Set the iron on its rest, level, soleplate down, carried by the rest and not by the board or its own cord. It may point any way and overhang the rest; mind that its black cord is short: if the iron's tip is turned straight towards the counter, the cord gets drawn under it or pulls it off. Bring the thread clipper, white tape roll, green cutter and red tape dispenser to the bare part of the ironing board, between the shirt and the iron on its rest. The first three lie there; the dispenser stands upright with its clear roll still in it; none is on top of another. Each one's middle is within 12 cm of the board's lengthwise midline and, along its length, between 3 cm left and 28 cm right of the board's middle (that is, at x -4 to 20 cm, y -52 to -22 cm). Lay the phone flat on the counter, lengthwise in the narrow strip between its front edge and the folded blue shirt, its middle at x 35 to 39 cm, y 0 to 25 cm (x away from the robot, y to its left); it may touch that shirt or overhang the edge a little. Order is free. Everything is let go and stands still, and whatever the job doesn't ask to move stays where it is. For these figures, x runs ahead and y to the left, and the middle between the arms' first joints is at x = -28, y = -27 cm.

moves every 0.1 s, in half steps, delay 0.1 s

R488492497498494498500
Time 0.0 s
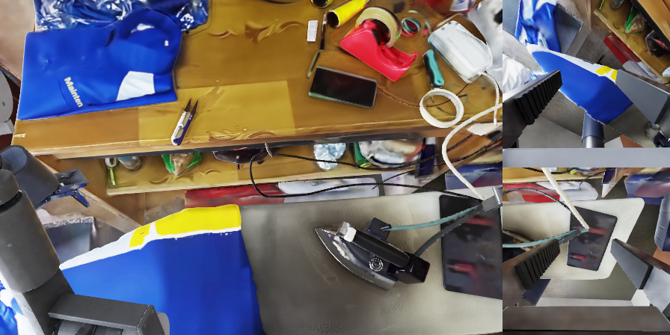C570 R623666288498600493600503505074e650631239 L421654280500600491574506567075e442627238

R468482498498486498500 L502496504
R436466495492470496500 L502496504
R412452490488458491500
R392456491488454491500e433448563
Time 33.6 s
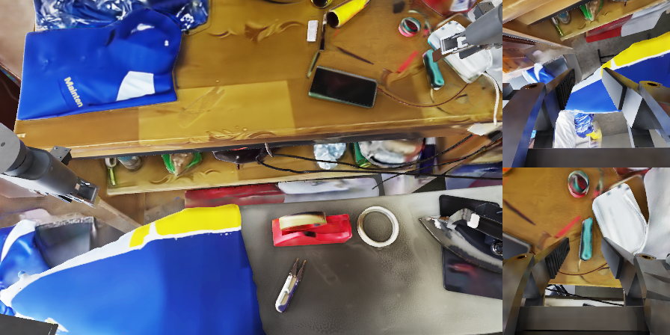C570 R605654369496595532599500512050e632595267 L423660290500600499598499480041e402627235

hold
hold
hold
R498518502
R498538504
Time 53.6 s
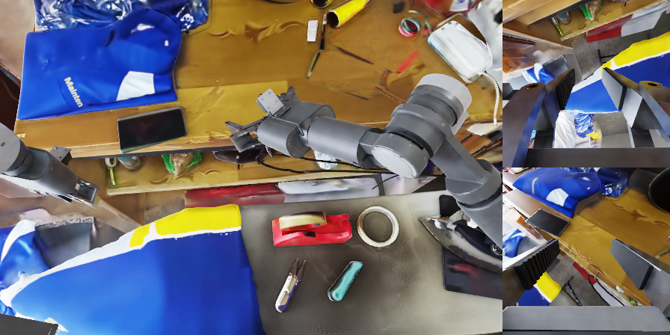C570 R496645329451569553574501567074e607617254 L423660290500600499598499480041e402627235

done
